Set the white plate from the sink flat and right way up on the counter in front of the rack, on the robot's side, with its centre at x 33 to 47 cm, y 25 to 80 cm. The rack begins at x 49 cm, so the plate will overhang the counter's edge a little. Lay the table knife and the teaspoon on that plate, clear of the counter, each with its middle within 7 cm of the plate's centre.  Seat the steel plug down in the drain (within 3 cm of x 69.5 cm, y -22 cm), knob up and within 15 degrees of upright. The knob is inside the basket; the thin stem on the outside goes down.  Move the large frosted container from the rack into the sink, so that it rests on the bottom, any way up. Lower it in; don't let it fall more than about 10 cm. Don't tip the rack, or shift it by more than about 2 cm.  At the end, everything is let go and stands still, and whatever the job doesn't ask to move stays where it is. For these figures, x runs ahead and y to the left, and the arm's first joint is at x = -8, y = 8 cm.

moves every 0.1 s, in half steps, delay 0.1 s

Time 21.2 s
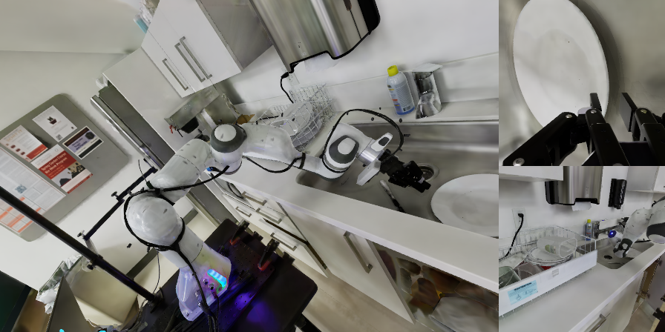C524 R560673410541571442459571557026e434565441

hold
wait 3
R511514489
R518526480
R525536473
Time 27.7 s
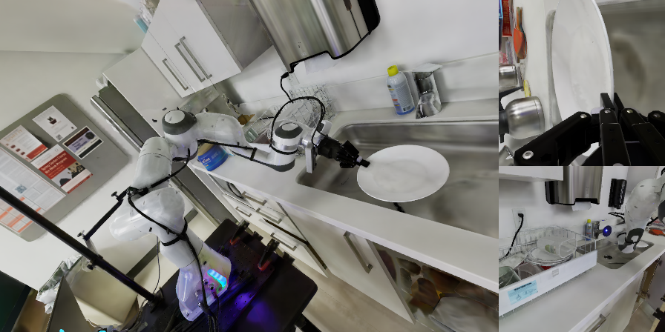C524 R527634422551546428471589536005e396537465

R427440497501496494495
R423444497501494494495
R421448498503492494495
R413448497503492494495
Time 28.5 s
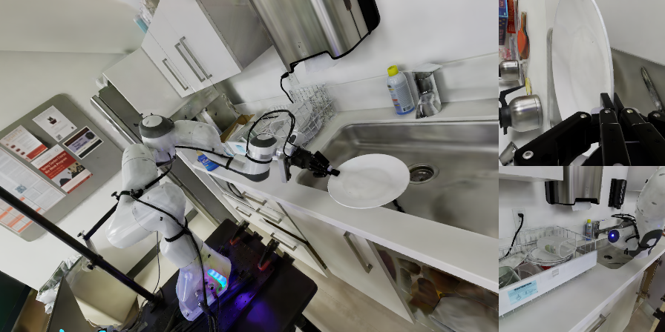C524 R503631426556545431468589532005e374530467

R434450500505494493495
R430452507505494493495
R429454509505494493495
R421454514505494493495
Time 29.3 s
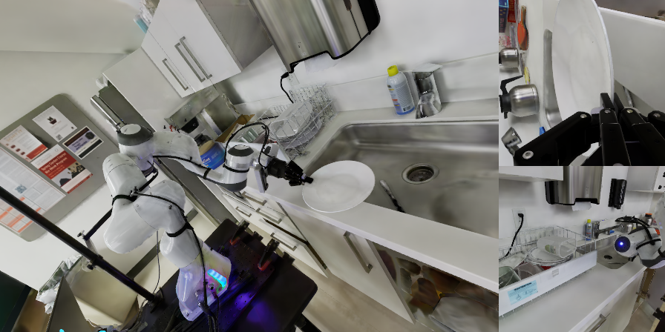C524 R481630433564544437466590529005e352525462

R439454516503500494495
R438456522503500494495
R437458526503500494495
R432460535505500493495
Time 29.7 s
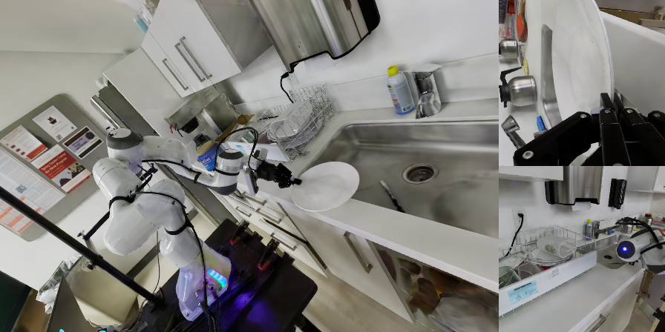C524 R471630439567544440465590526005e343522458

R445462525505502493495
R441466529505504495495
R442468533505504495495e467460458
R435472544505504495495
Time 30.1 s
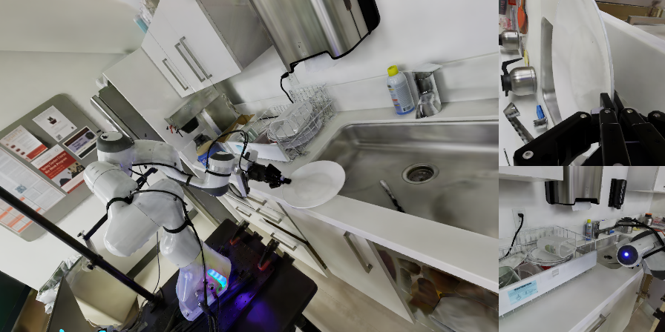C524 R462628446570543443465590525005e336519453

R450472536505504495495
R449472545503504496495
R450474549503504496495
R445474557503504496495
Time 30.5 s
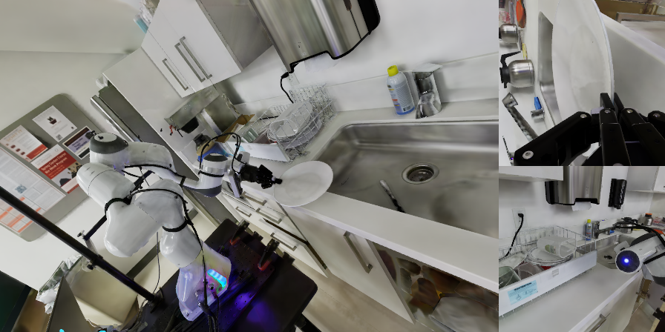C524 R453629453572543445464590524005e333517449

R457474546503504496495
R454474548503504496495
R452474550503504496495
R445474557503502494495
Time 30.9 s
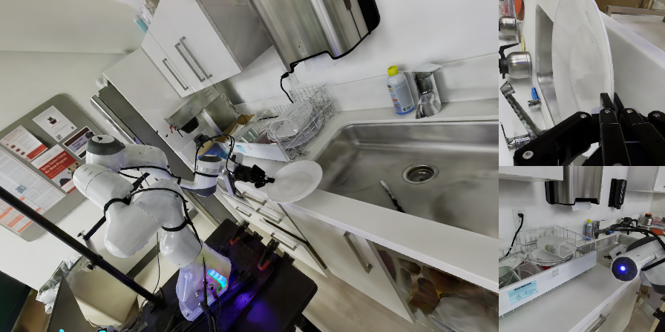C524 R447629461573543447463590522005e330516447

R457474546505504493495
R454474548505504493495
R452474548503504496495
R447474557503502496495
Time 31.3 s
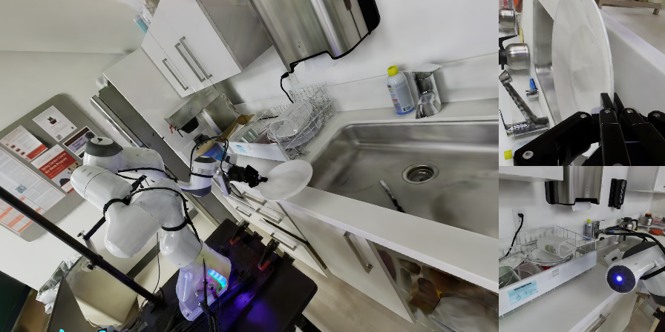C524 R439630470575543450463590522005e328516446

R459472545503504496495
R458472548503504496495
R454472550501504494495
R449474559501502494495
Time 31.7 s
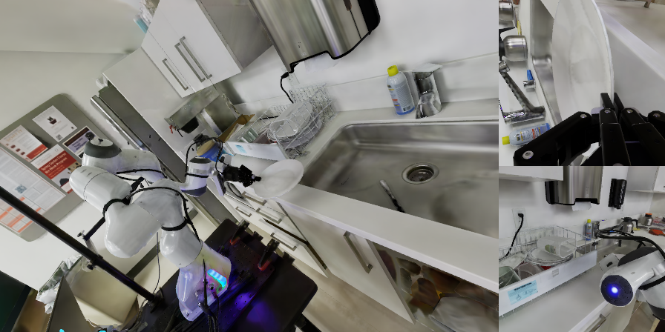C524 R430630480577543452462590521005e326517445

R459474547501502494495e493502495
R460476549501502494495e492506497
R458476552501502494495
R455476562501502492495
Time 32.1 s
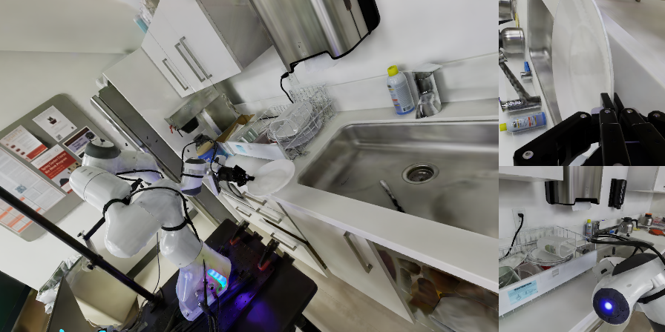C524 R422630488578543455461590519005e325518445

R468476548503502492495
R468478552503502492495
R466480555501502492495
R457482564501502492495
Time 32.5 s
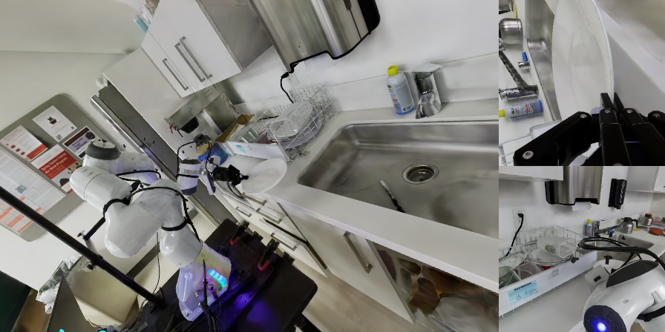C524 R414630497580544458460590518005e324519445

R468482550501504492495
R468490554499502492495
R469496558499502492495
R467500560499500492495
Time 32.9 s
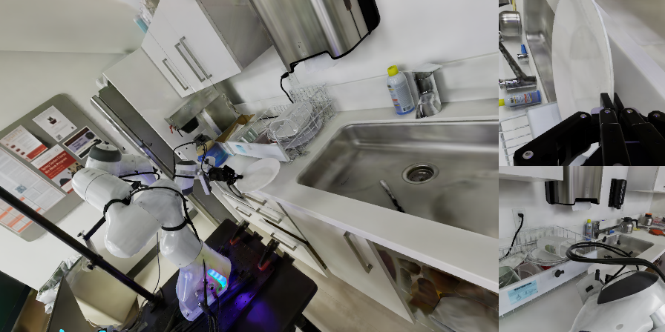C524 R406631506581543460461590518005e323523446

R482516547499502492495e499552526
R497526529497504494495e501552528
R512530513497506494495
R521526505499508492495
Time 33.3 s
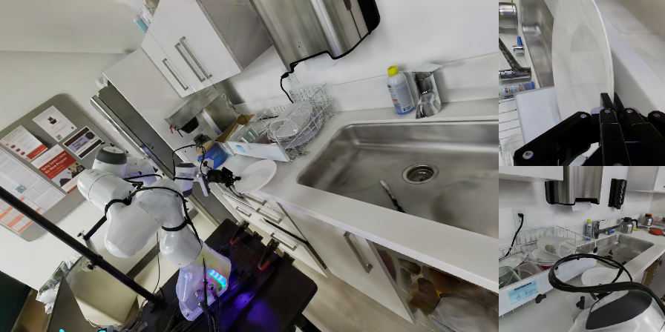C524 R402637512582543462460590516005e323528449

R519520504501508492495
R514512502501506492495
R510502503503506494495
R510498503503506494495
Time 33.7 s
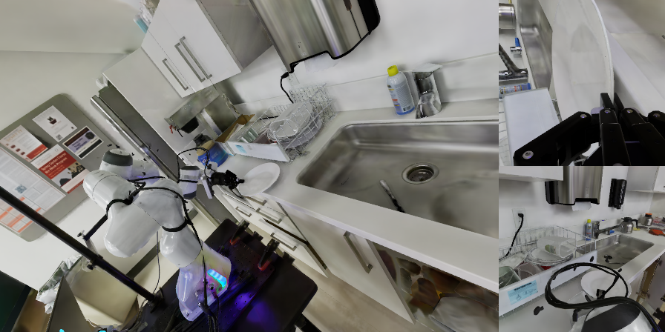C524 R403642512582542461461591516005e324533451

R510498503503506494495
R512500502503506494495
R512502502503506494495
R512504501503506496495
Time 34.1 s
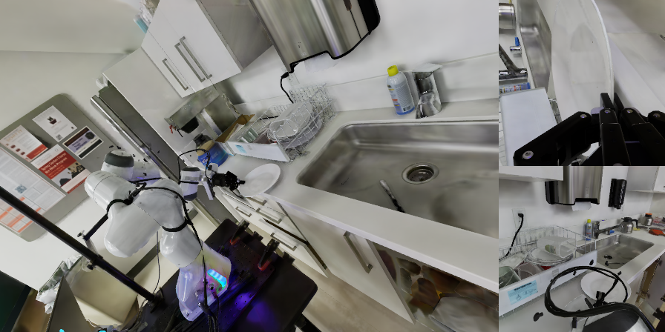C524 R403643512582542461461591516005e324534452

R512500501503506496495
R512498501503506496495
R510494501504506498495
R510494501504506498495
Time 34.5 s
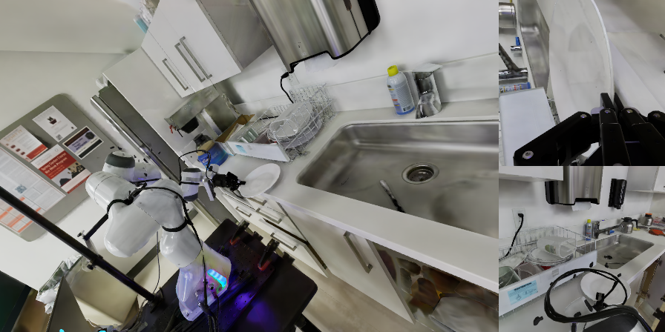C524 R403644512583541461462591515004e323535452

R510494501504506498495
R510494501504506498495
R510492501504506498495
R508492499501504496495
R506492499
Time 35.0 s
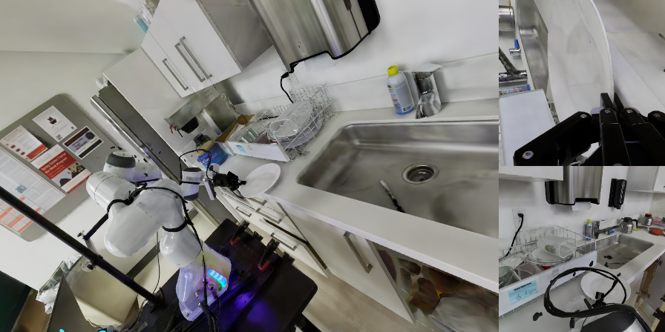C524 R404644512581542460462591518004e324536453

R504492500
R502492500
R500492500
R498492500
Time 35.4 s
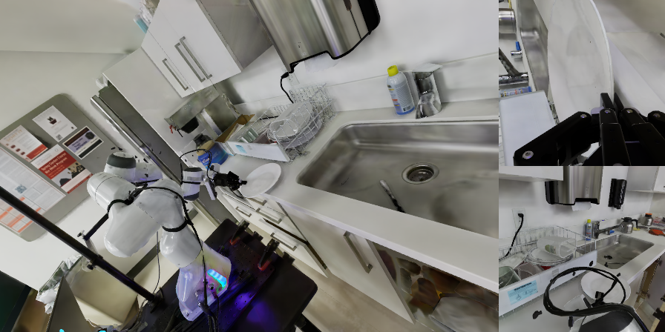C524 R404644512582541459463591518004e324537453

R498492500
R498492500
R500496500
hold
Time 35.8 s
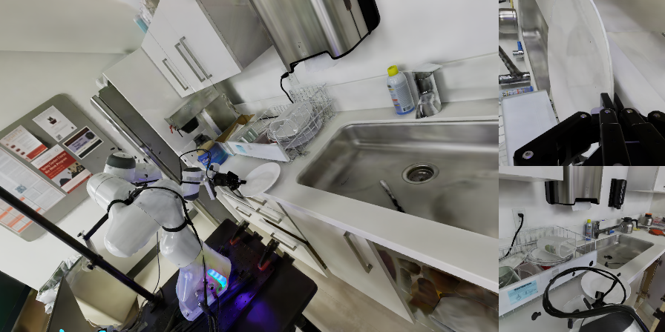C524 R404644512582541459464591518004e323537452

hold
hold
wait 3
R502498500500500502514
R502498500500500502511
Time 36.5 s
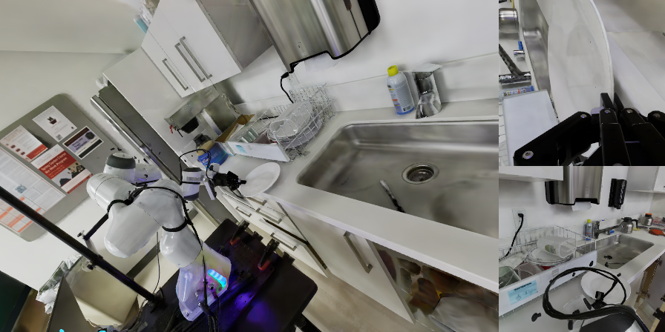C524 R404643512582540459464592518004e323537452

R500498500500500502510
hold
R498502498
R496502499
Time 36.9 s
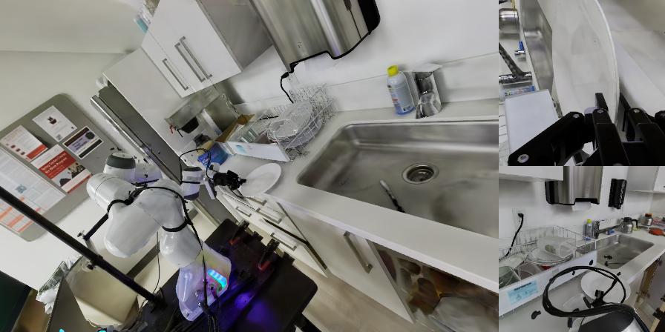C524 R404643512582540459464592518015e323537452

R498502498
R498502498
R498502498
R498502498
R498502498
R498502498
R498502498
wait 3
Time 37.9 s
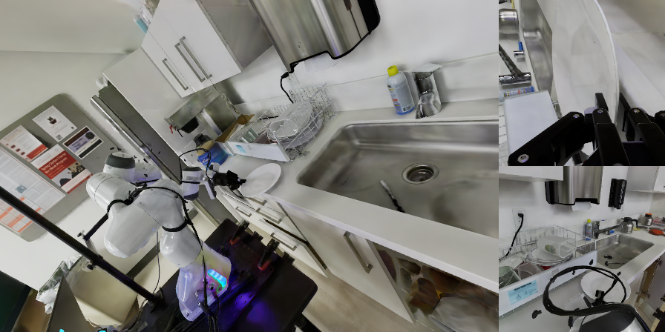C524 R404643512582540459464591518015e323536452

hold
hold
hold
hold
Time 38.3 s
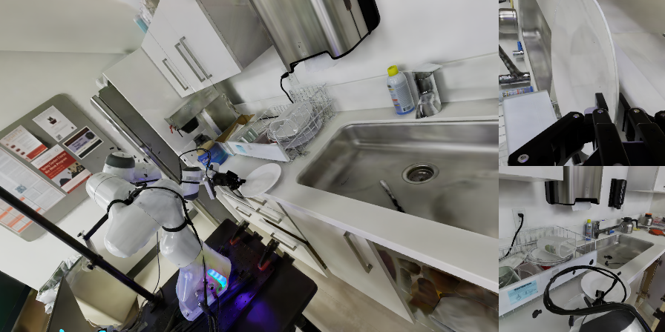C524 R404643512582541459463591518015e323536452

hold
R477490513
R455478524
R441444529
R437410530
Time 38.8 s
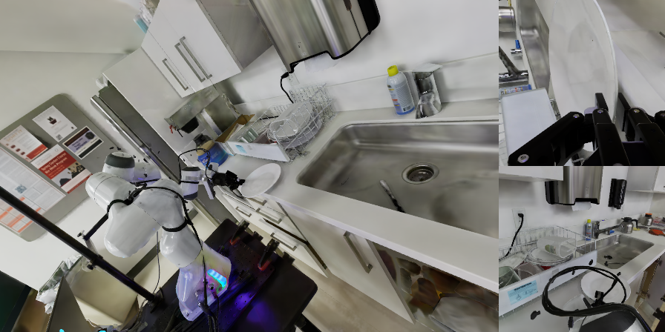C524 R401642514582542461462591518015e323534451

R463380511498502500500
R493364493499502504500
R532396466499502512500
R559436442502502520500
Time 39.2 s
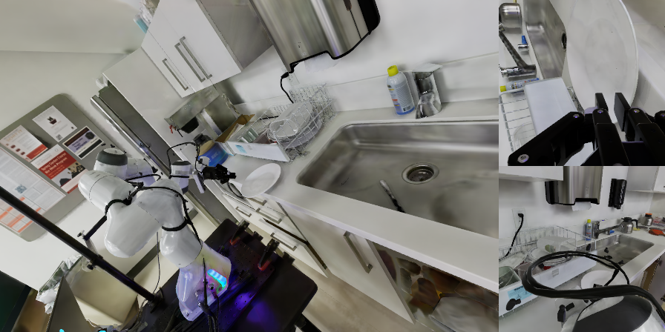C524 R397627517582543462462590519015e323527448

R574472428503500526500e550388462
R555492441503498522500e543416471
R553500441503496522500
R554502445505496524500
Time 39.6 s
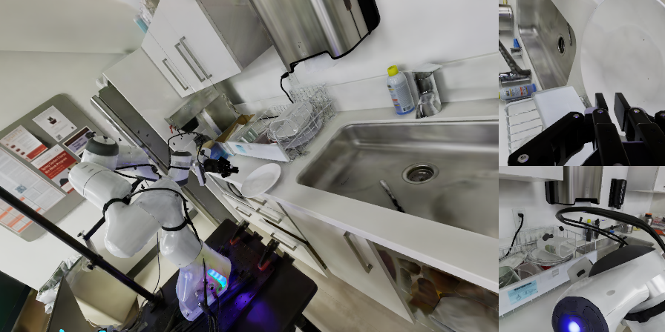C524 R407622510578551462454586520015e329514444

R566502444507496525500
R553500453505498522500
R554498451505498524500
R559496452507498523500
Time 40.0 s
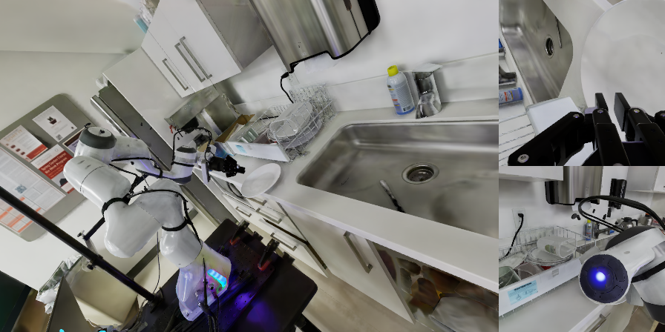C524 R417623502572560465444580521015e336504441

R568496449507496525500
R555496459507498521500
R557496457507498523500
R561496456507498523500
